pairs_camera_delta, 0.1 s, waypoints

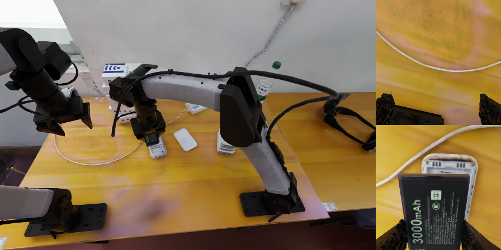R -135 45 568, -8 61 79, 91 -27 30, 48. L -338 11 468, -5 62 78, 92 -27 27, 76. Camera 553, 6 -62 -78

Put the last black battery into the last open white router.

R: position x=+10 y=+12 z=+6 rotation rx=-0.7 ry=+1.7 rz=-1.3 grip=-6 | L: position x=+0 y=+0 z=+0 rotation rx=-0.5 ry=-0.2 rz=+0.1 grip=-1
